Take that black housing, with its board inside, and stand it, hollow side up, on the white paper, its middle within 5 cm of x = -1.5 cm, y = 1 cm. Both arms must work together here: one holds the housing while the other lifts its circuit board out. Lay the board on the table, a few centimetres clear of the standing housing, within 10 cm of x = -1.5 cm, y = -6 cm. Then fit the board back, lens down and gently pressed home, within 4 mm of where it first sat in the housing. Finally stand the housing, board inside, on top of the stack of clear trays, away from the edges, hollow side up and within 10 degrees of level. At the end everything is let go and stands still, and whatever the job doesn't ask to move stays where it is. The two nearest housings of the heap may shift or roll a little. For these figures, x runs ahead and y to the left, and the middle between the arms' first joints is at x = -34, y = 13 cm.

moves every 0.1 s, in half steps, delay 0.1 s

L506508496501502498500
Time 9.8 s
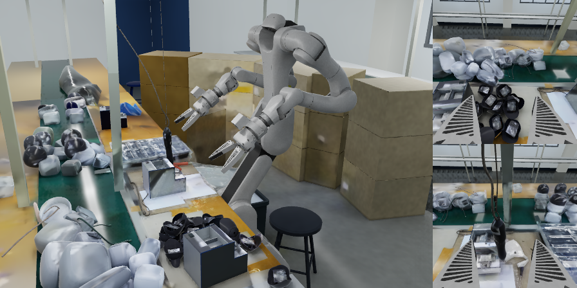C520 R451651740426561471464499593119e595602775 L499652614426561472463499593119e640599664

L512516492501502496500
L523536485504506489500
L532550478506510483500
L545568465508514477489
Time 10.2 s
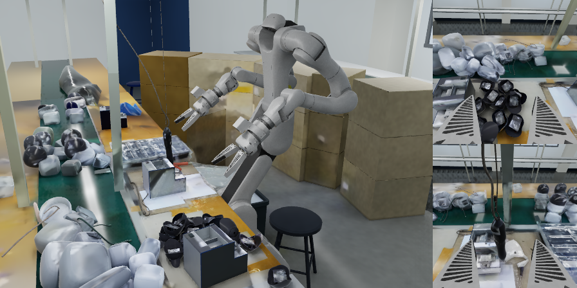C520 R451651740426561471464499593119e595602775 L504658610430567475466499594119e640598659

L556582459510516474489
L562590454510518472488
L562592453510518472494
L561590450508518471491
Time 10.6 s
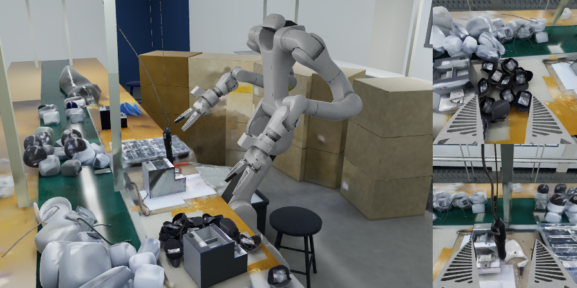C520 R451651740426561471464499593119e595602775 L516676602442581489477498597100e638597643

L558586451508516471495
L553572455507514475493
L545562459506512479500
L533548469506510485500
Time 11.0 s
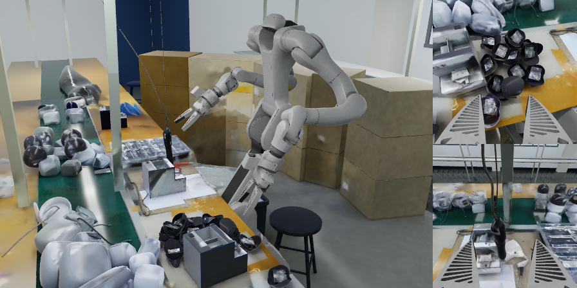C520 R451651740426561471464499593119e595602775 L528691593457590498486495599090e635592627

L524538475504508489500
L516524487503506492500
L510514491502504494500e491484473
L501506496e496488482
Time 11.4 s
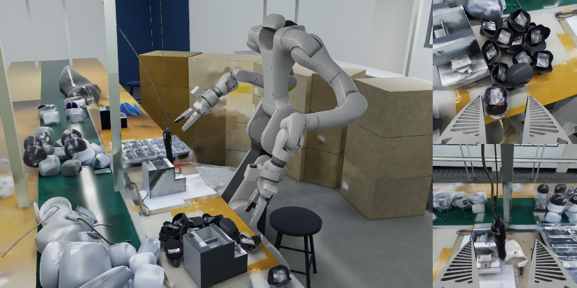C520 R451651740426561471464499593119e595602775 L531697590462593502490493599090e632589619

L500502496
hold
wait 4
L501510498
L502518494499502502500
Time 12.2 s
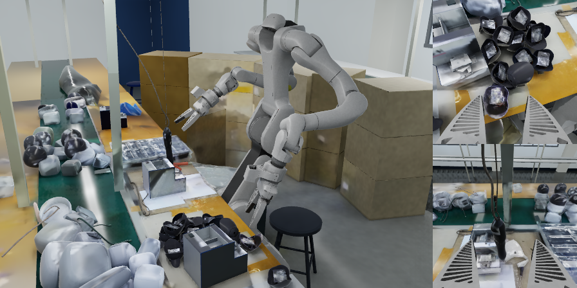C520 R451651740426561471464499593119e595602775 L531698589463593502490494599090e631588618

L506540483498504506500
L513560477496506505500
L518564479497506503500
L515558482497506501500
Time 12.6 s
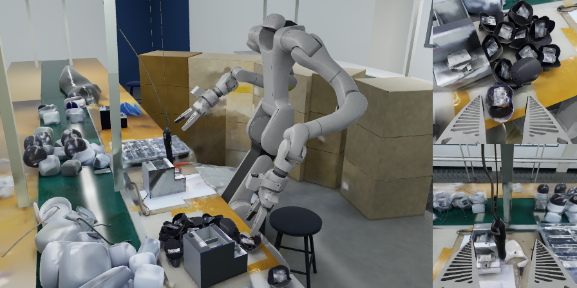C520 R451651740426561471464499593119e595602775 L533708586460592502494495600090e631589618

L507550488
L502546490
L498544493
L500542494
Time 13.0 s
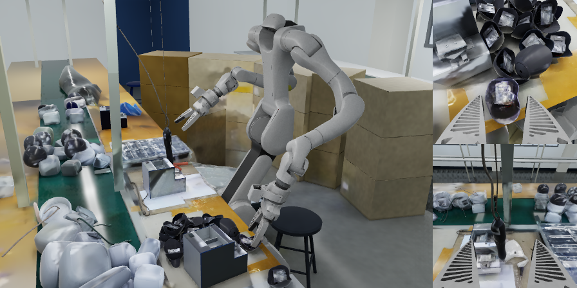C520 R451651740426561471464499593119e595602775 L534718585460591503496495600090e628591617

L500530496
L500522496
L501512496
L501504496
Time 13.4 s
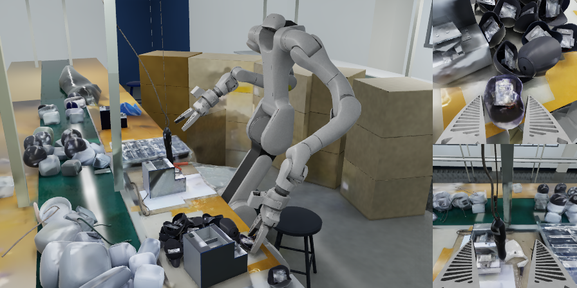C520 R451651740426561471464499593119e595602775 L533722585459591503496495600090e626593618

hold
hold
hold
hold
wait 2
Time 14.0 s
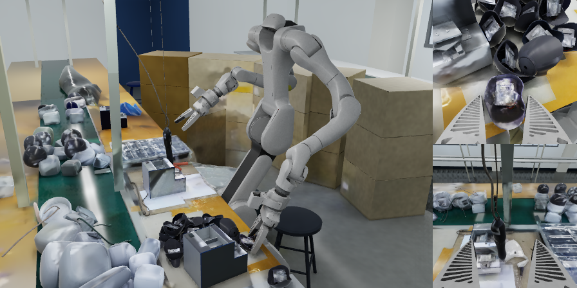C520 R451651740426561471464499593119e595602775 L533722584460591502496496600090e625593618

L500500500499500502495
L500500500499500502495
L503500499500500500493
L503500499500500500493
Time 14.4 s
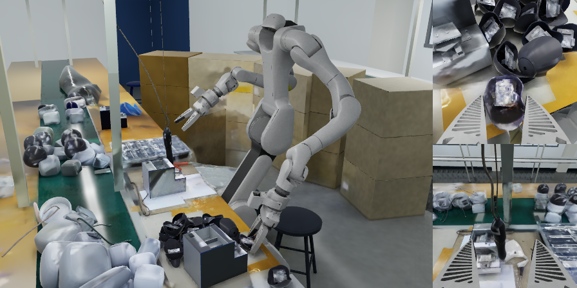C520 R451651740426561471464499593119e595602775 L533722585459591502496496600083e626594618

L503500499500500500493
L503500499500500500493
L502500501500500500495
L500500500500500500495
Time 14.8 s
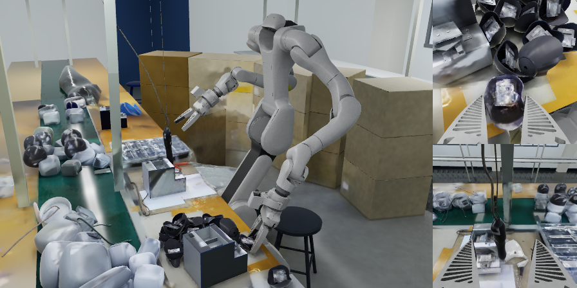C520 R451651740426561471464499593119e595602775 L533722584459591502496496600081e626593618

L499500502500500500507
hold
hold
hold
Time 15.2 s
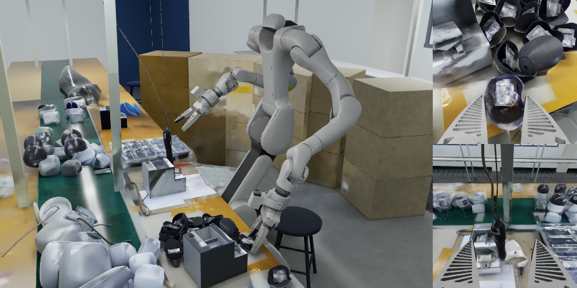C520 R451651740426561471464499593119e595602775 L533722584459591502496496600081e627593618

L506490500
L513482499
L521464501
L523450506
L520428514
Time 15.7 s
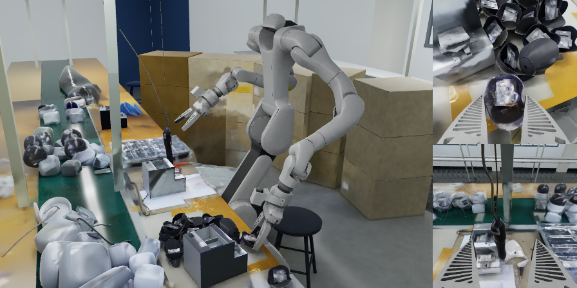C520 R451651740426561471464499593119e595602775 L536715583459591501495497600081e631590619

L518412520
L508420543503510499500
L498438563503518499500
L477464596503530499500
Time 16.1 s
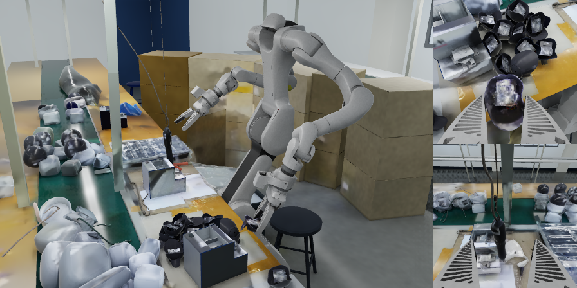C520 R451651740426561471464499593119e595602775 L538700589459591504501497600082e636583618

L464482621501542498500
L458490632499548497500
L456488626499548497500
L450488624499546497500
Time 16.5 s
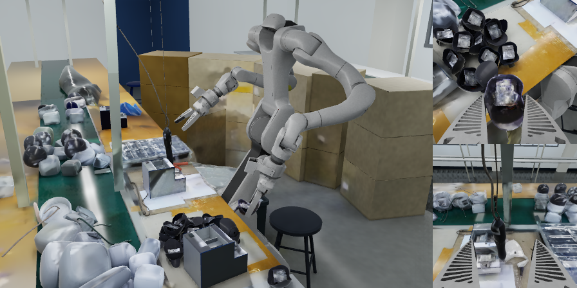C520 R451651740426561471464499593119e595602776 L531698616464592517531495595082e632581613

L446486619498546499500
R504508500501494498500 L441488615497546501500
R507518498503488497500 L436490611497544501500
R518540498507472494488 L427492605497542503500
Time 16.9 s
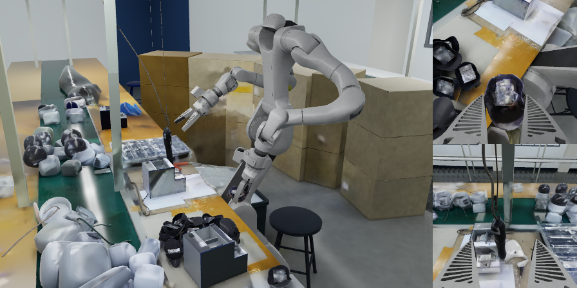C520 R452652740427562469460499592119e594602780 L523698643474592528560493580081e616584605

R525556496509460493488 L417494597497542503500
R531568497512450492484 L410496595496540505500
R536572496512446490491 L399498589496538505500
R534572500515444488484 L395500595498536506500
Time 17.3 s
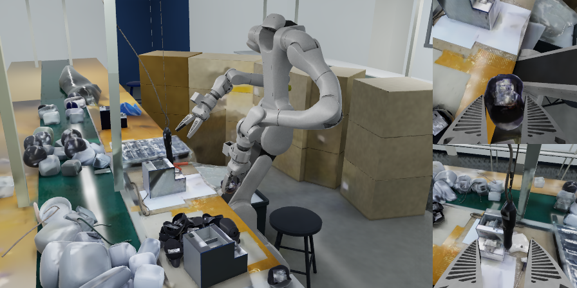C520 R457664739444568453433496574096e585601796 L513701667485593534581492559081e591592603

R532572499515442488490 L388502595498536506500
R528568500512442490484 L392506603499536504500
R525568503512444490490 L390506607500536504500
R525570501514444490484 L399506606500534504500
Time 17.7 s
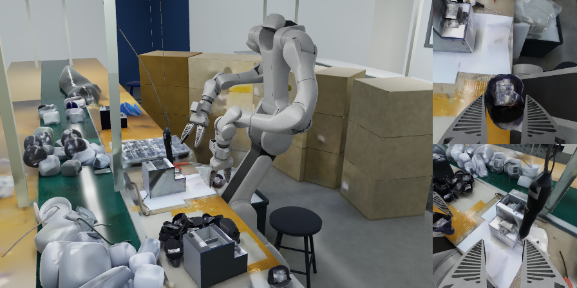C520 R465679738472576442409499542074e568599812 L497705688494593536593492536081e564598611

R521568506515442493490 L410508601500534504500
R516564508513446494485 L429512583501526503500
R512560509513448494491 L444518565501518503500
R504548508510458495490 L468536540499512502500
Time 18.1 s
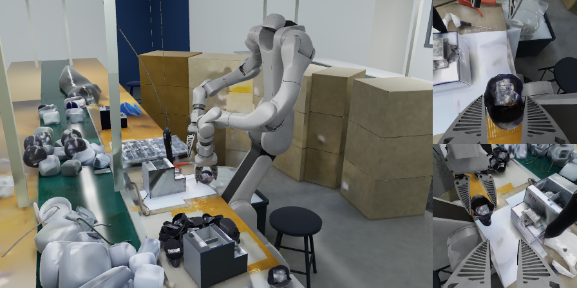C520 R474694738501582443400505505053e550598817 L484709704499593536598493519081e545599623

R492534505509466499495 L482548525500506500500
R490522503506478500494 L489546513
R489510502504486501500 L496540511
R493504502501494503500e478490507 L501528509
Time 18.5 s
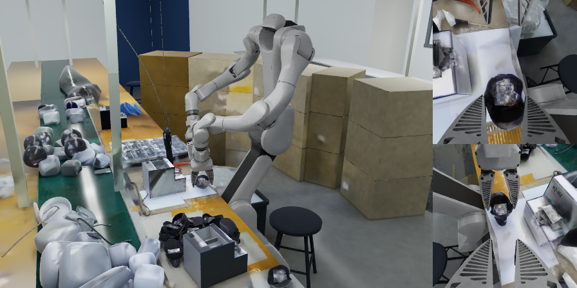C520 R474700739512585448401507488045e539598816 L481718706500593536598494517081e540600630

R496500500e485486512 L505518508
R495498502 L504512508
L504510506
R500498496 L502506505
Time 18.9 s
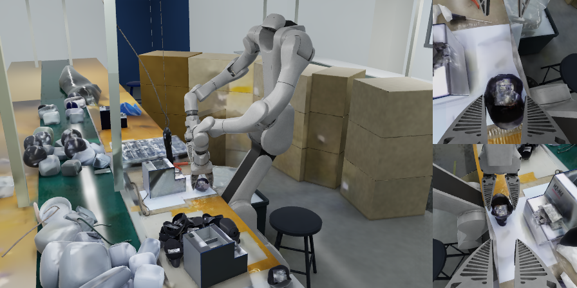C520 R474700740512585449401506487045e537597817 L481721706500593536598494517081e540600632

R500498496 L504502506
L504500506
L502500505
L503500503
L503500503
L503500503
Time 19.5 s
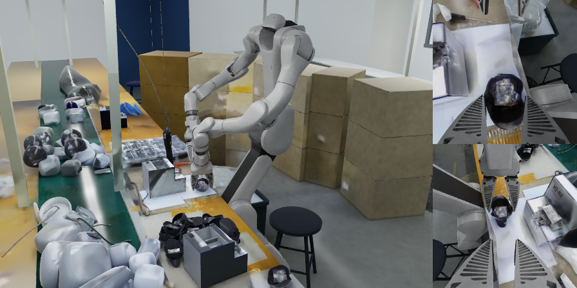C520 R474700739512585449401506487045e537597817 L481722707500593536598494516081e539601632

hold
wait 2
L500500500500500500514
L500500500500500500511
L499500502508498503506
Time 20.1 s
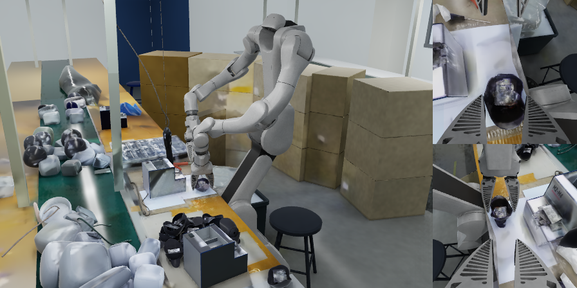C520 R474700739512585449401506487045e537597817 L482722707500593536598493516091e541601631

L499500502513496505500
R504502489 L501502498523492506500
R506504479504500500500e487498500 L503502499531488507500
R511508453511500500500e480510486 L507506494533486508500
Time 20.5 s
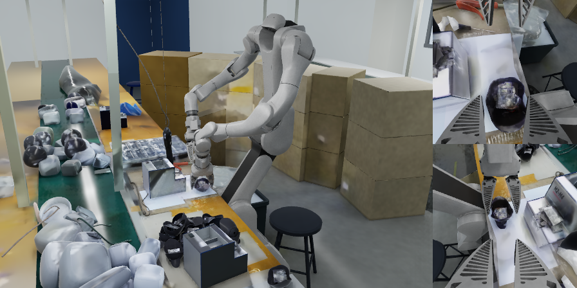C520 R475701737513585449401507487045e536598815 L480720709493586551598496521091e546603627

R507508434515500501500 L508510495534486506500
R508510409516498504500 L508510495534488506500
R507508394518498504500 L506508496531488507500
R502508401514500503500 L506506496521492506500
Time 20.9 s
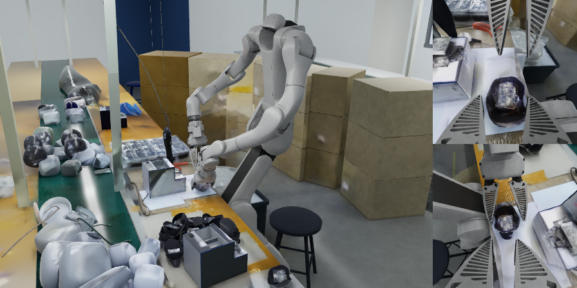C520 R481705721514591461401509485045e532603808 L481721708484571569596495528091e554605624

R494508417509502503500 L504504500512496502500
R495524445506502502500 L497498501506498502500
R495536466
R495534485
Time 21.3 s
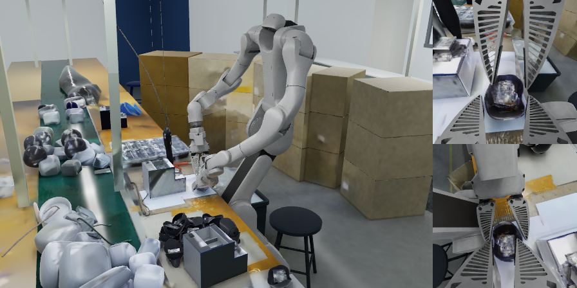C520 R482710709513593464401509486045e528609798 L481722708482567572595495529091e555606625

R497524490
R497512497
R496504500
R495502502
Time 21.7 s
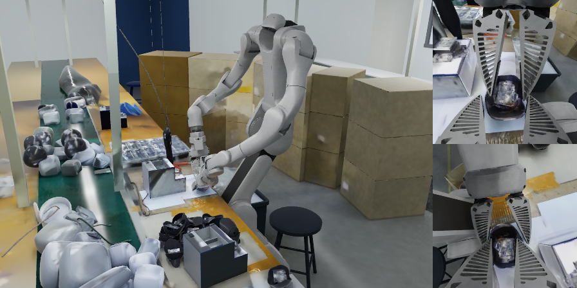C520 R482713708513593464401509487045e528611795 L481722708481567572595495530091e555606625

R495502502
R495502502
hold
hold
hold
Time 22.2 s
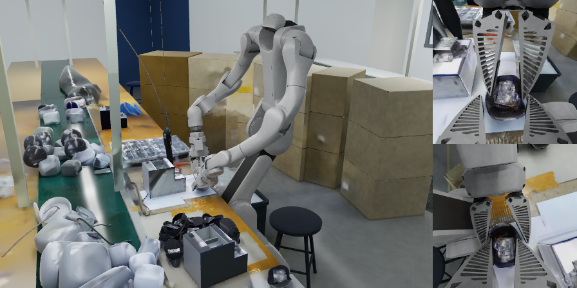C520 R482713708512593465401508487045e528611795 L481721708481567572595495530091e555606625

L500500500500500500495
L500500500500500500495
L500500500500500500491
L500500500500500500491
L500500500500500500491
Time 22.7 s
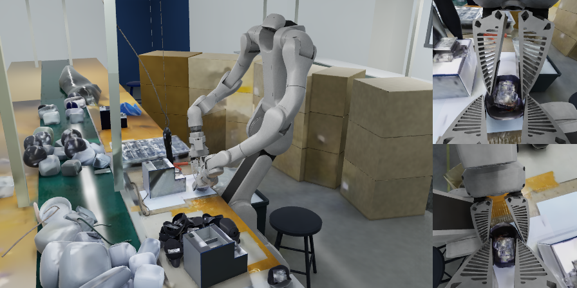C520 R482713708512593465401508487045e528611795 L481721708481567572595495530081e555606625

L500500500500500500491
L500500500500500500495
L500500500500500500495
L500500500500500500495
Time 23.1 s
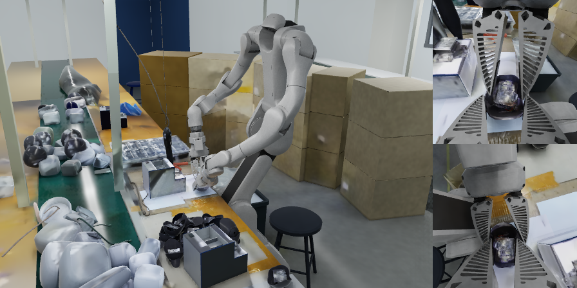C520 R482713708512593465401508487045e528611795 L481721708481567572595495530080e555606625

L500500500500500500505
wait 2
R500504500
R500508500503502499500
R498510499503504497500
R500506500
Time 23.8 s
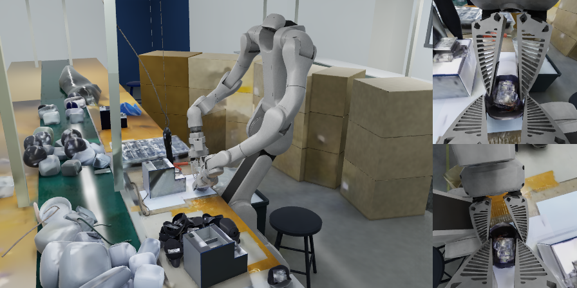C520 R481714708512593465401509488045e528611794 L481721708481567572595495530080e555606625

R502506501
R506510502503502499500
R506512502
R501508503
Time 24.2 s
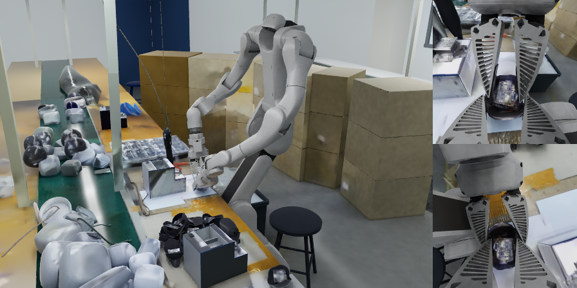C520 R481715708513593466401509489045e528612793 L481721708481567572595495530080e555606625

R501508503
R502510501
R502510501
R503510499
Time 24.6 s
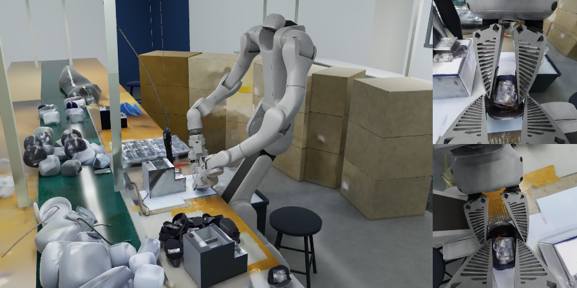C520 R481717708513593466401510489045e528612792 L481721708481567572595495530080e555606625

R503510499
R503508499
hold
hold
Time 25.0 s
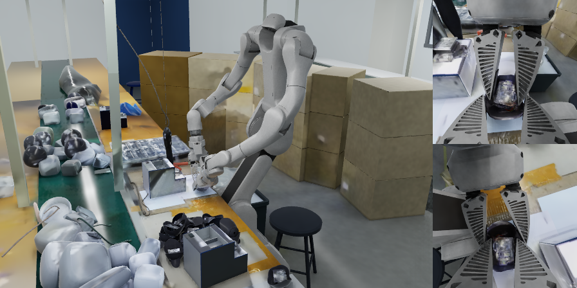C520 R481718708513593466401510489045e528612792 L481721708481567572595495530080e555606625

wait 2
R500500500501502498495
R500500500501502498495
R502500501501500498494
R501500503500500500494
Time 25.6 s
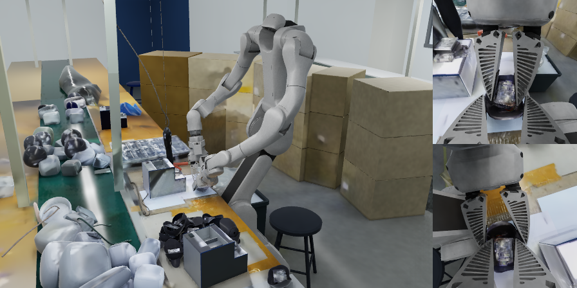C520 R481718708513593466401510489039e528612791 L481721708481567572595495530080e555606625

R499500502500500500494
R499500502500502500494
R500500500500502500495
R500500500500500500495
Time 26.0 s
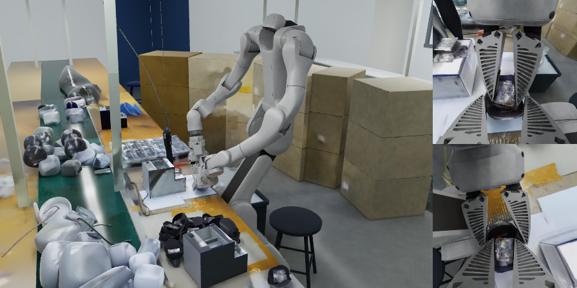C520 R481718708513593466401510489038e528612791 L481721708481567572595495530080e555606625

R499500502500500500507
hold
hold
hold
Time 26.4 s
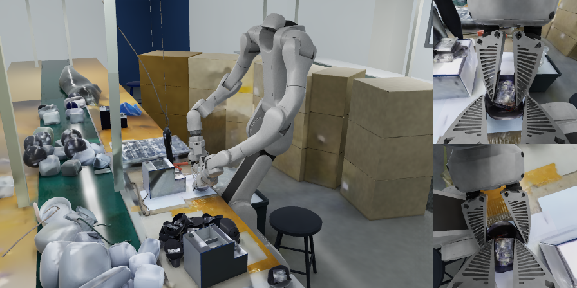C520 R481718708513593466401510489038e528612792 L481721708481567572595495530080e555606625

R501494498
R501486496
R501478496
R501476496
R503472497
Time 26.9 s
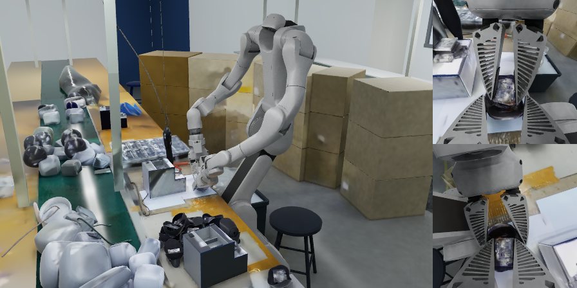C520 R481715707513593466401510490038e527612793 L481721708481567572595495530080e555606625

R501468496
R498452506
R493440514498500499500
R478460554487500495500
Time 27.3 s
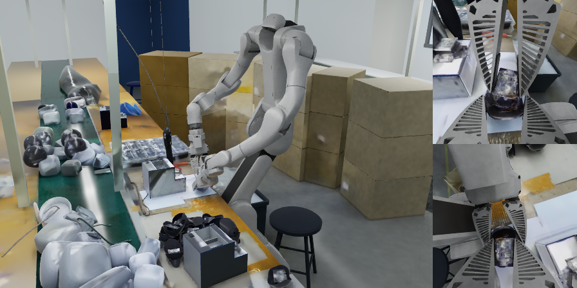C520 R480705708512593465401509490038e527609797 L481721708481567572595495530080e555606625

R474488588477502492500e512454583
R479512609479500492500e514452578
R478518605483500494500
R487528576488500493500
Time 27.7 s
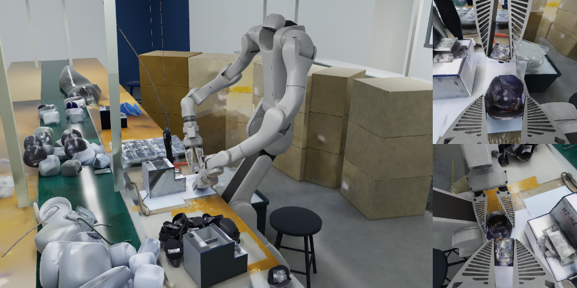C520 R472703725515586451401512490038e528603807 L481721708481567572595495530080e555606625

R495538554491500495500
R498546529495500496500
R501552515
R498552506 L500502500500500500514
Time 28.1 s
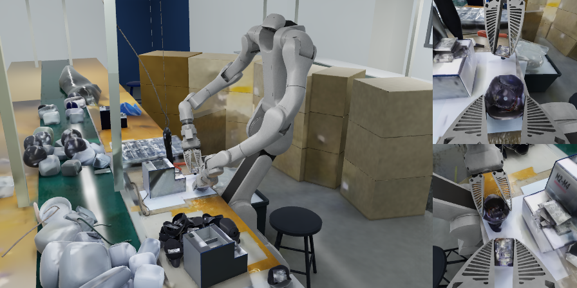C520 R471713734517584448402514490038e528603807 L481721708481567572595495530080e555606625

R494550504 L500502500500500500507
R494534500
R497522497 L499496504
R500510496 L499498504
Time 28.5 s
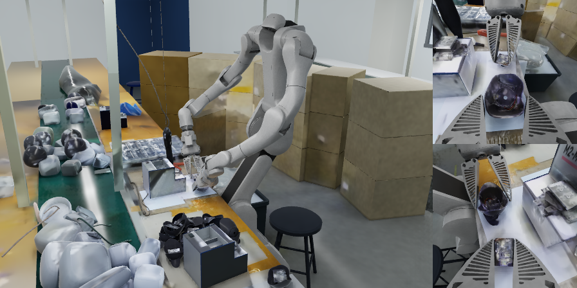C520 R470720735517584448401514490038e527606803 L481722708481567572595495530087e555606625

R501504496e493496502
R501500496
R497496497
R498496495
